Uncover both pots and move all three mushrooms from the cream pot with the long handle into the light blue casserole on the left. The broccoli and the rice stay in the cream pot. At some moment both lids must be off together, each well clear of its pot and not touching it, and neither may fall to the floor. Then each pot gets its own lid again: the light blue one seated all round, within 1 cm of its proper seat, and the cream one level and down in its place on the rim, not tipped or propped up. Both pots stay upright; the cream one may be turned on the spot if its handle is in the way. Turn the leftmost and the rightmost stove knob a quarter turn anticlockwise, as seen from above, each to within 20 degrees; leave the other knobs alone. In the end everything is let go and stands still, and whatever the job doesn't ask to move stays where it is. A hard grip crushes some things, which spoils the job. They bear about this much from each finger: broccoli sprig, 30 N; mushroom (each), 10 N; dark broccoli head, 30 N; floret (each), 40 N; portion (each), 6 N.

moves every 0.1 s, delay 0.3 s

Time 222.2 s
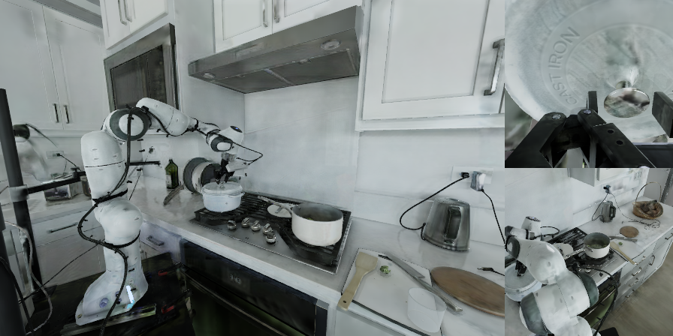C510 R455566526471589534428503431054e389489421

R564500444489492496500
R567508445488492496500
R569512447487492496500
R568516448487493495500
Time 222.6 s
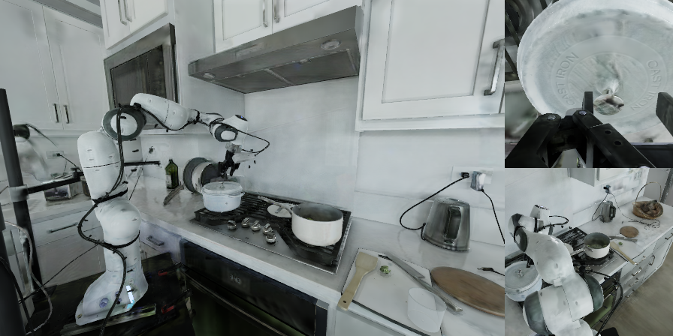C510 R469555510474592531432506427057e389489419

R568517449487493495500
R566518449488493495500
R565518449488494495500
R564520449488494495500
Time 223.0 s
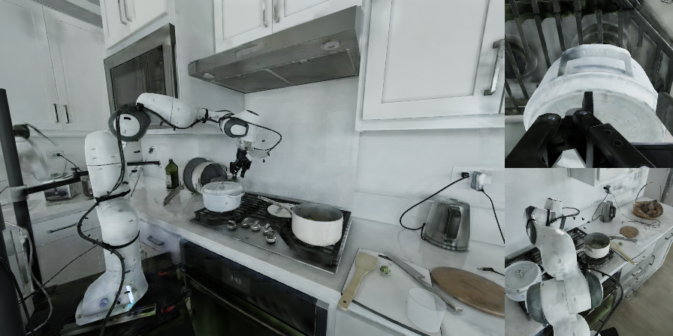C510 R487556493480595523438506422057e395490421

R564521449488494495500
R564522449488494495500
R565522449488495495500
R549519464490497497500
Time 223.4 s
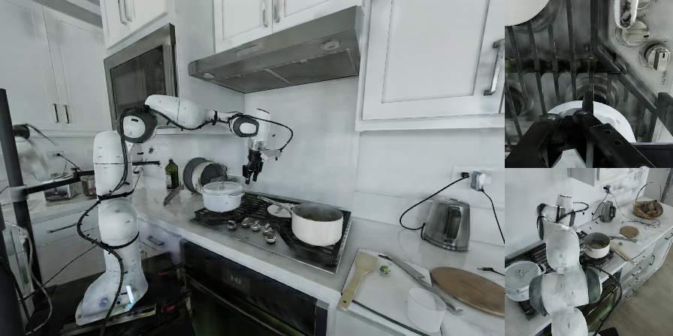C510 R502558479486598517443506418057e401491423

R534517480492499498500
R520514493493499500500
R514512499494500500500
R511511499494500500500
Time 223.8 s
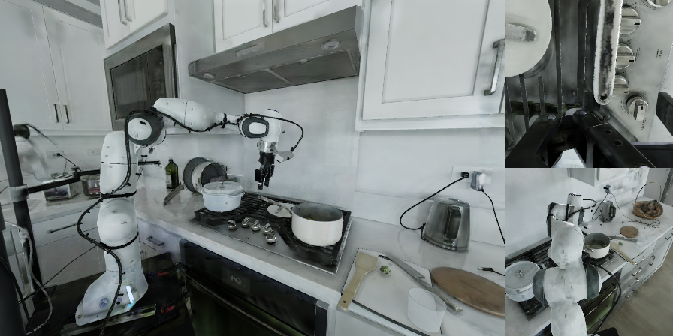C510 R517561465491599511448504415057e407494425

R510511499494501501500
R508511500495501501500
R506509501496501501500
R502505500498502501500
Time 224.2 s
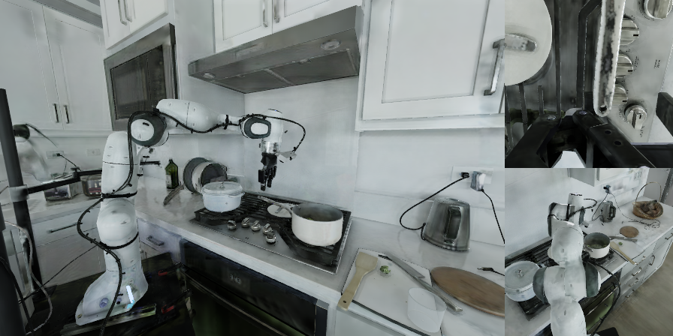C510 R518561464492599508449503414057e409495426

hold
R497497498
R496496497
R496497498
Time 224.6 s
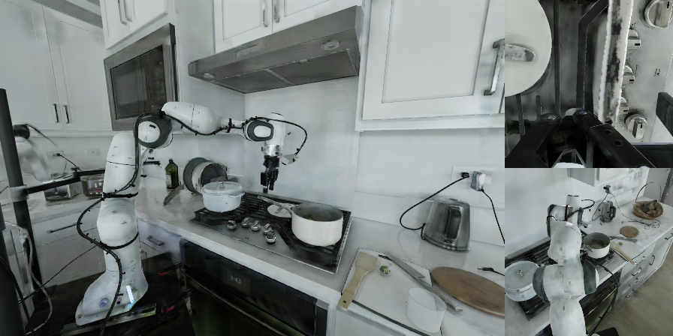C510 R521565465491599505449500414057e412496428

R496498499
R496499500
R496499501
R497500501
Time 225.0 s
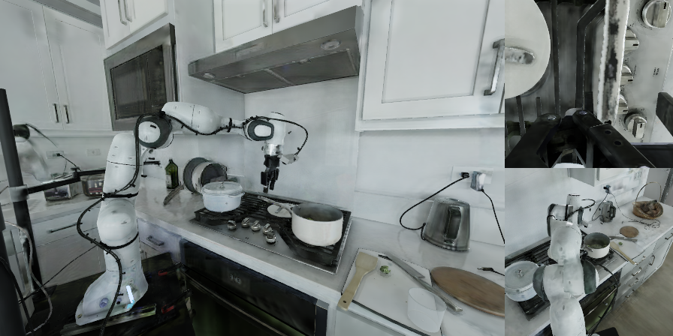C510 R521564464491599505448500415057e412497428

R497500500
R498501500
R498502500
R498502500
hold
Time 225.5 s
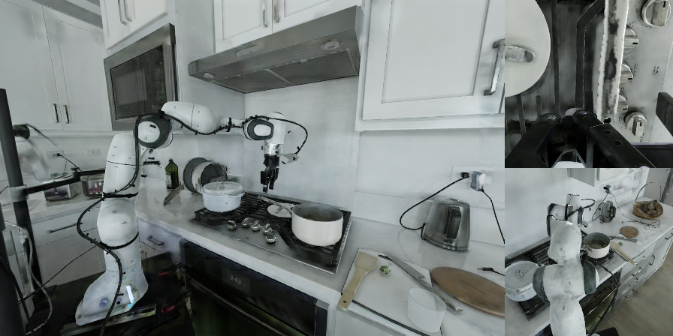C510 R520563465491599505448500415057e412496428

hold
hold
hold
R502500501
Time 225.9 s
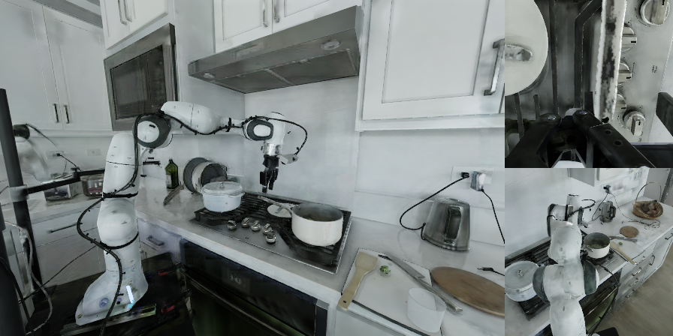C510 R520564464491599505448499415057e411496427

R502500501
R504512504500502500500
R505524507500504500500
R505531509500505500500
R505534509500504500500
R504532508
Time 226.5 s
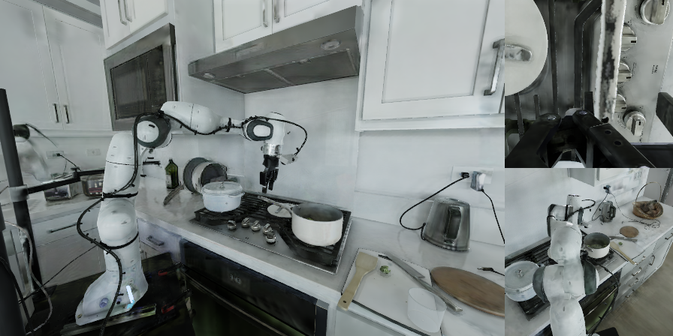C510 R520565464491599505447500415057e411496427

R503529506
R503520505
R503511504
R504505504
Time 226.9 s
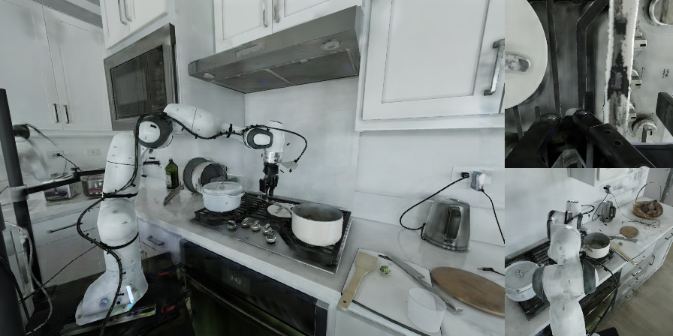C510 R520575466491599505444499417057e412496428

R505502504
R505502503
R504502503
R504502503
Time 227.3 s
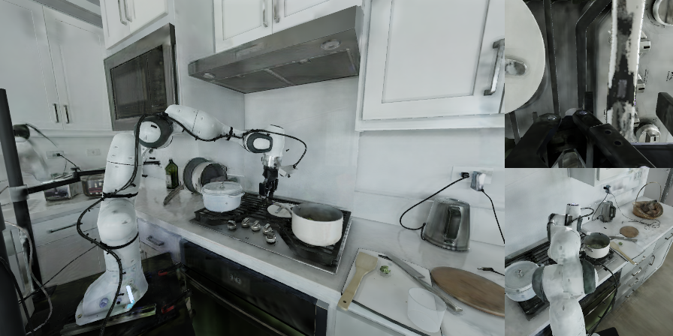C510 R520577466491599505444499417057e412497428

R504502502
R504502501
R503501500
R503500499
R503498499
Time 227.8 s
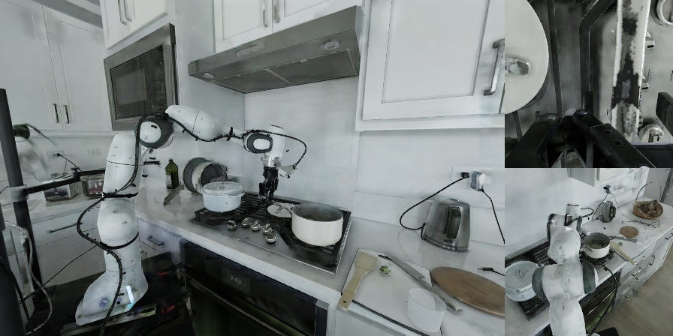C510 R520577467491599506444500417057e412497429

R502498500
hold
hold
hold
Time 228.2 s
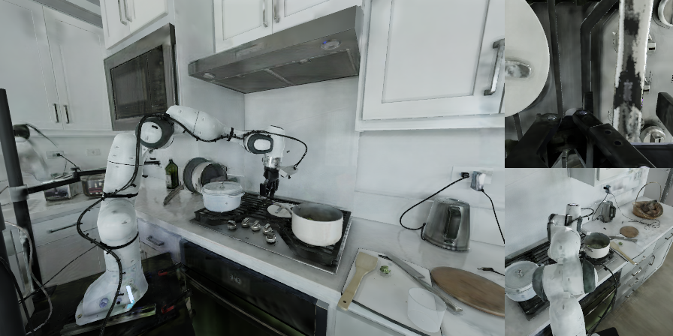C510 R521578467491599506444500417057e412497429

R498500499
R498500499
R498500499
R498500499
R498500499
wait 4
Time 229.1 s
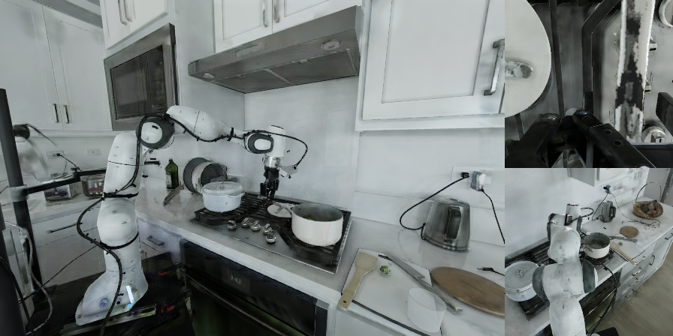C510 R521577467491599506444500417057e413497429

R500499500500500500460
R500499500500500500460
R500499500500500500460
R500500500500500500460
R500500500500500500464
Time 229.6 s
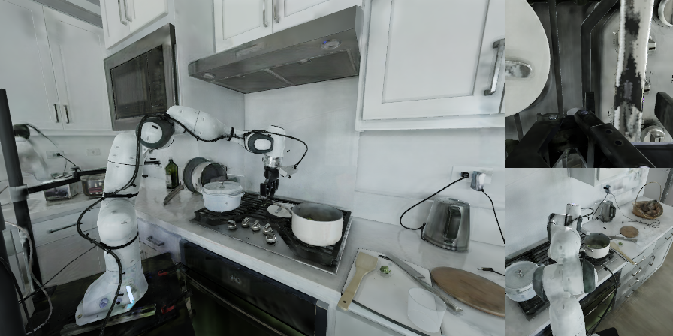C510 R521578467491599506444500417045e413497429

R500500500500500500473
R501500500500500500476
R501500500500500500476
R501500500500500500476
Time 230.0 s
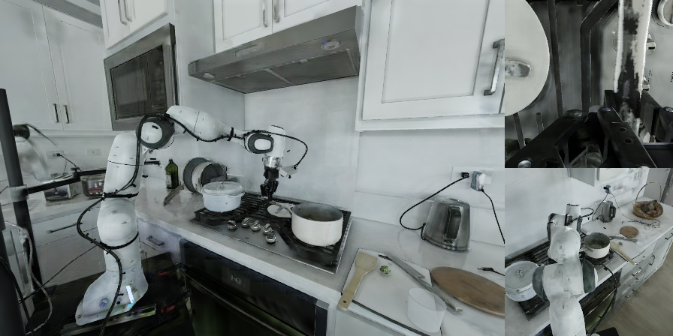C510 R520577467491599506444499417024e413497429

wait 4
R499500503
R497500505
R495500508500499500490
R494500511
R492500514
R491500516500498500490
R491500515
R491500513
R492500512
R492500511500497499490
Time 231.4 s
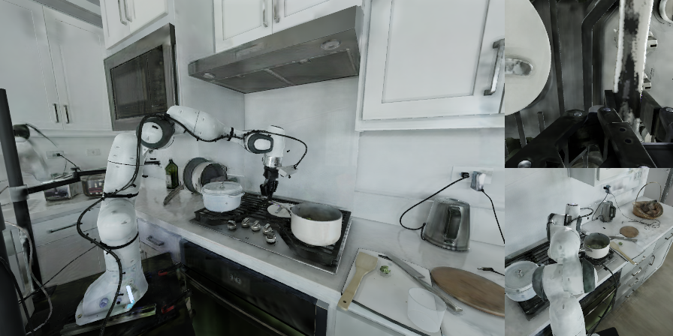C510 R520577468491599506443499418024e413497429

R492500511500497499490
R492500511500497499490
R493500511500497499490
R493500509500497499490
R493500509500496499490
R493500509500496499490
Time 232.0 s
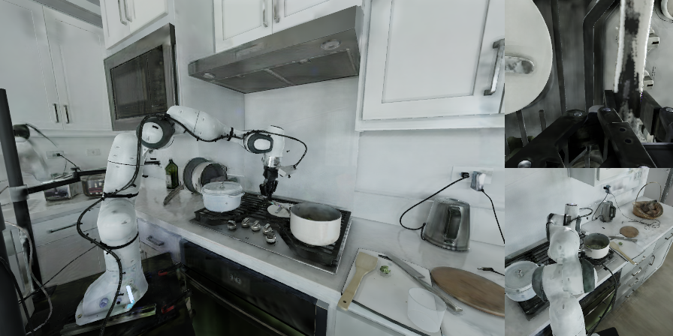C510 R520577469491599506443499418024e413497429

R493500509500496499490
R492500509500497499490
R490500509500498499490
R490500509
R490500508
R490500507
R491500507
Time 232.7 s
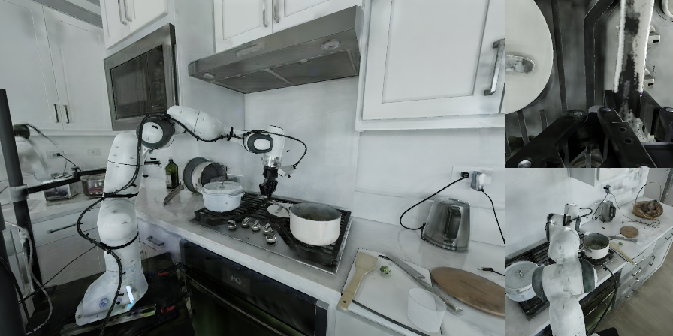C510 R520577469490599506442499418024e413497429

R491500506
R491500506
R491500506
R491500506
R492500506
R494500505
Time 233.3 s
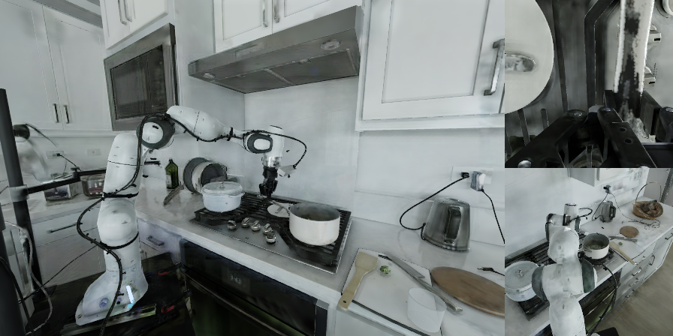C510 R519577470490599506442499419024e412497429

R496500504
R498500503
R500500502
hold
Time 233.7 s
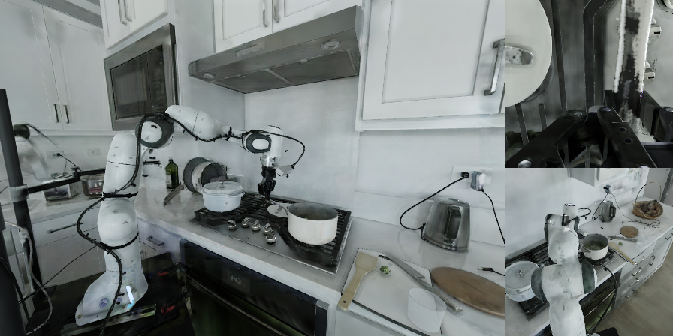C510 R517577471490599505443499418024e411497429

hold
R500496502501499498533
R501493502501499498533
R502478502501499499533
R503464499500500499526
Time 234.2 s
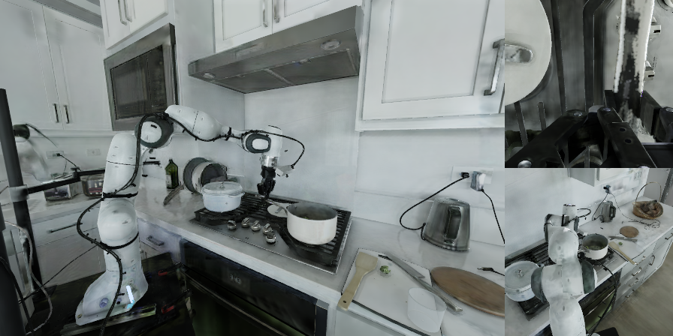C510 R517577471490599505443499418024e411496429

R509461498500511500518
R514463499501521501509
R519476504501534502500
R522487509503543503500
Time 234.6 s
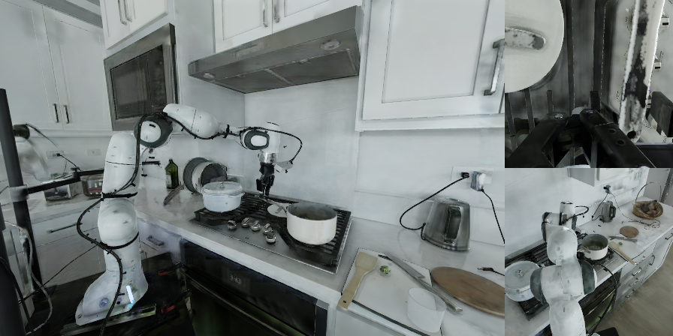C510 R517570475493599507445502417056e410496429

R527498512503548504500
R532504515503550504500
R537511518503551503500
R540515520503552502500
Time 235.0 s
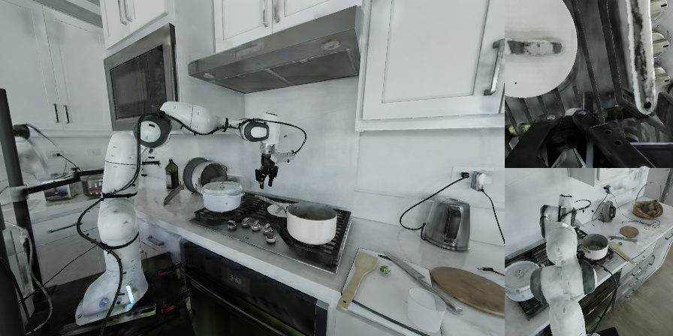C510 R519562480496599512420504440057e411496429

R538517519503552502500
R536518517504552501500
R534519515504552501500
R533520513504552501500
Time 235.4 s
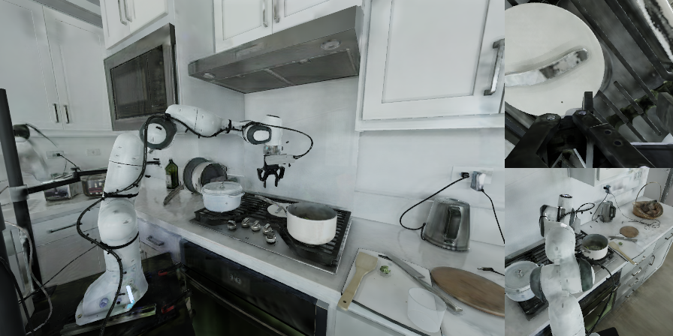C510 R526565486500599517402504478057e413498432

R531523512505552501500
R531527512505552501500
R531529512505552501500
R531531511505552501500
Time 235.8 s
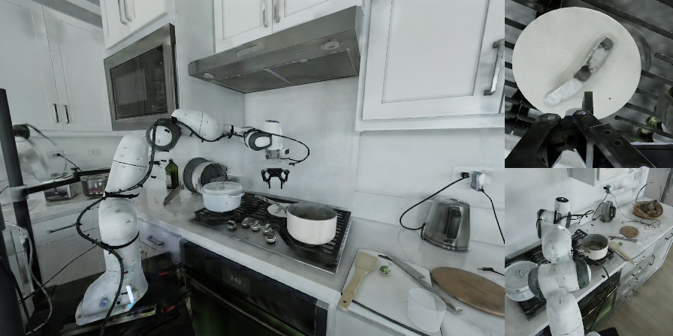C510 R535570495511598519406504533057e416501436

R525523504503538501500
R519516496500524501500
R515508489499513500500
R514502486499509500500
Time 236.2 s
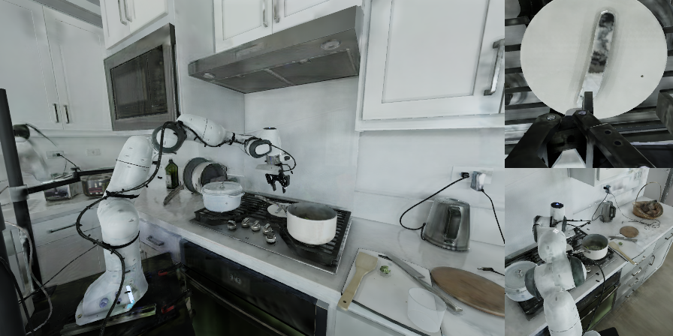C510 R540577502519596519430500572057e417503441

R513501486498507500500
R512501487498506500500
R510502490498504500500
R506504494
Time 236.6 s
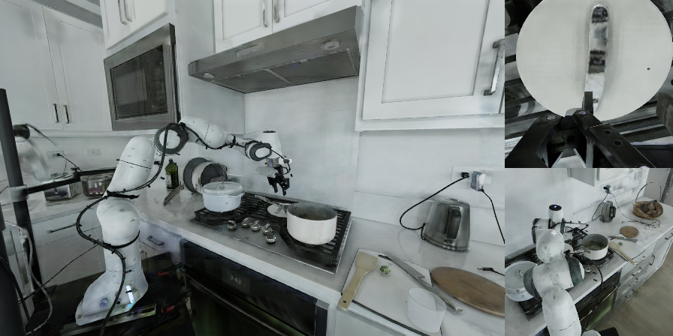C510 R541578502520596518436499577057e418504442

R503504497
R500502499
hold
R498499499
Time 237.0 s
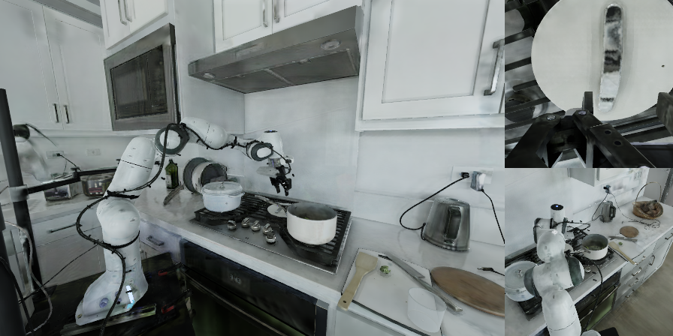C510 R544579499521596516439500579057e419505443

R498498499
R499499499
hold
hold
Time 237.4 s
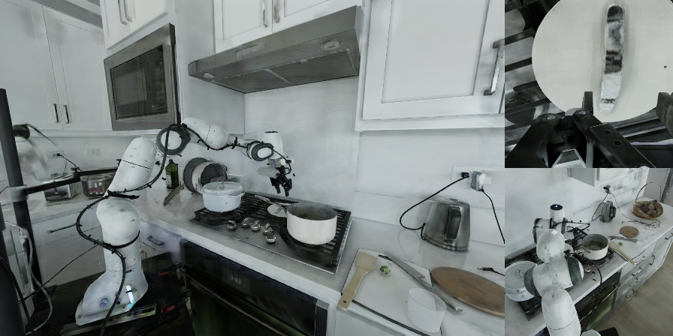C510 R544579500521597516439500579057e419506443

hold
R502512501500500500493
R504524503500500500493
R507536505500500500495
R509543507
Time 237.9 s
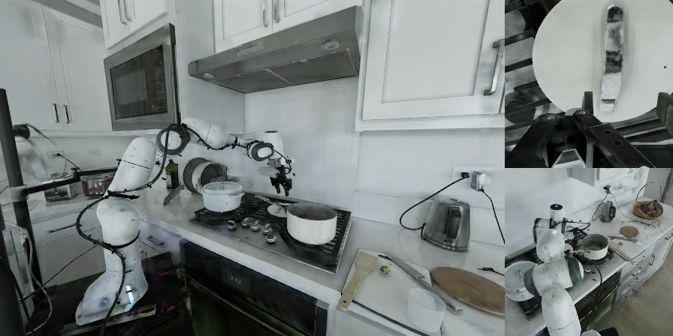C510 R544579500520597515439500579056e420506444

R510541509
R510537510503499499500
R509529509504500499500
R508524508504500499500
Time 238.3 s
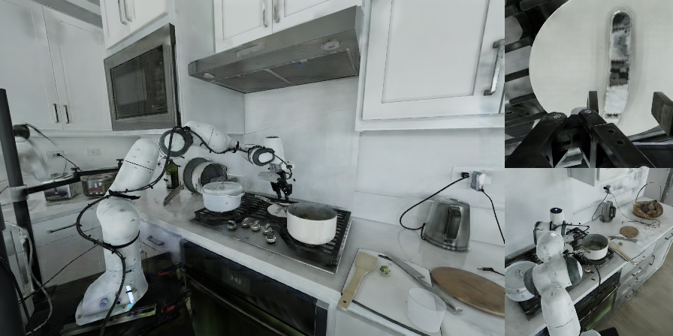C510 R545589500519597512439502579050e422509446

R507515506504499499500
R505508506504499499500
R504503506505499499500
R504500506505499499500
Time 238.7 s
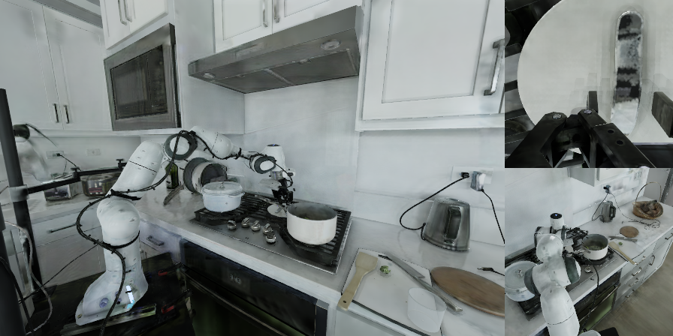C510 R547598501519597512440502580050e424512448

R504500505504499499500
R504500505504499499500
R503500504503499499500
R502500502
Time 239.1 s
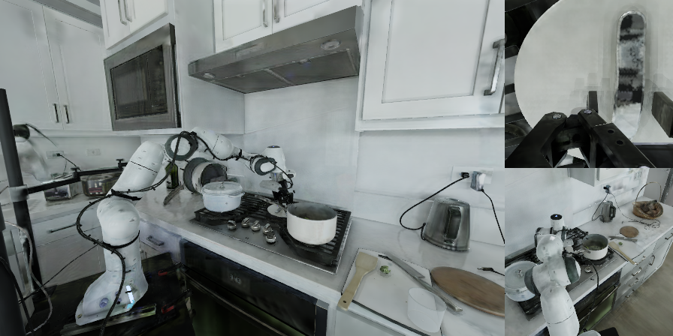C510 R547598501519597512440502580050e425512448

hold
hold
hold
hold
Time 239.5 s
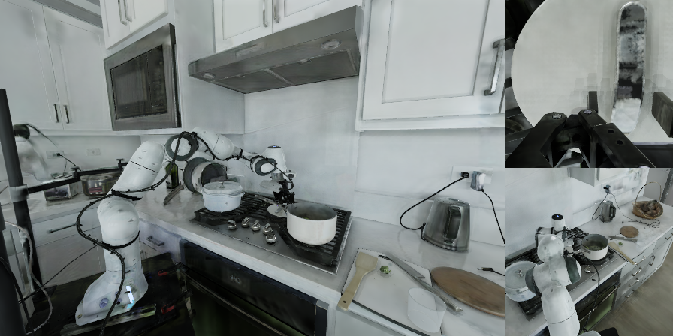C510 R548598502520597515439500579050e425512448

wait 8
R499500500500500500460
R499500500500500500460
R499500500500500500460
R499500500500500500461
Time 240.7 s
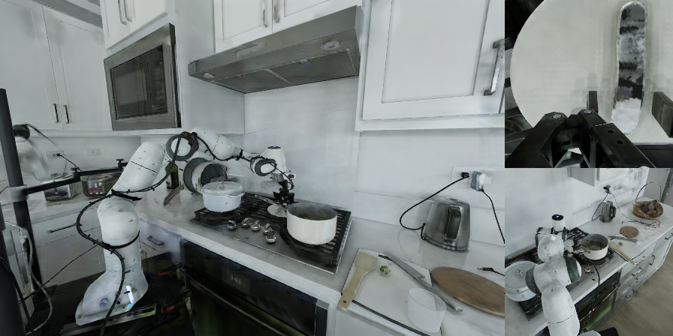C510 R548598502520597516439500579049e425512447

R499499500500500500470
R499499500500500500477
R499499500500500500477
R499499500500500500477
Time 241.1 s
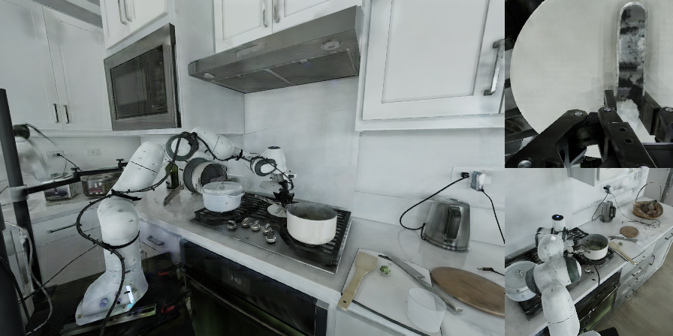C510 R548598502520597515439500579023e425512447

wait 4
R499488500
R499476500
R499456500
R499437500
R500424498
R501418496
R503420491
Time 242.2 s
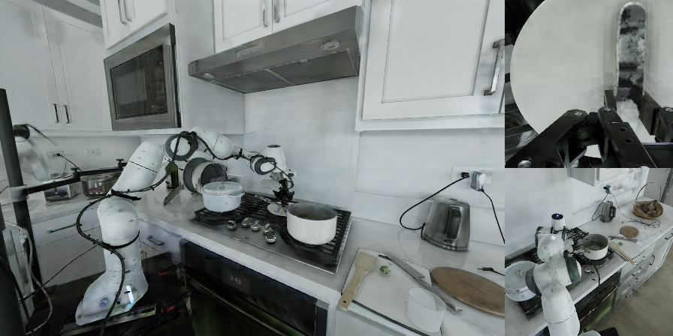C510 R548595503520597516439499579023e425511447

R505425487
R511443467498502500490
R516459449498502500490
R520476433498502500490
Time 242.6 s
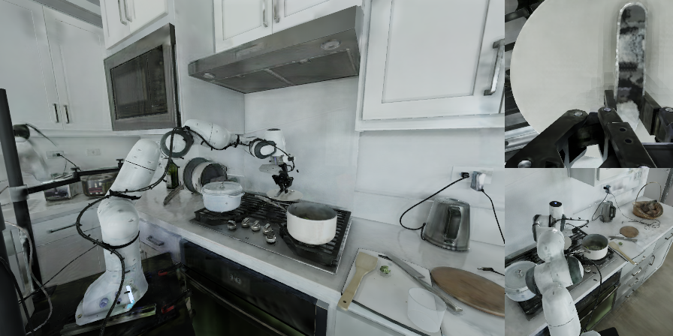C510 R547571503520596518437498578023e423508443

R521486426
R519490425
R515492428
R512492431
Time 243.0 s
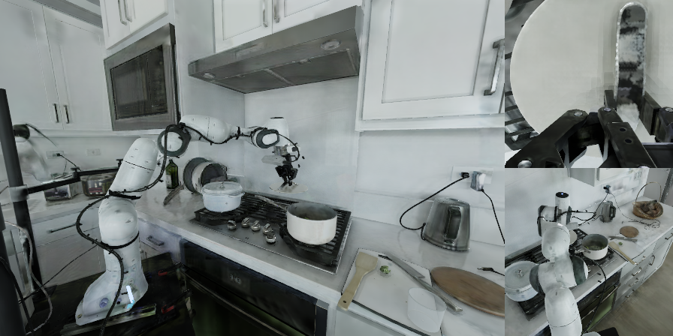C510 R551563490520596517439499579023e423507439

R510491433
R510490433
R511490433
R511494436
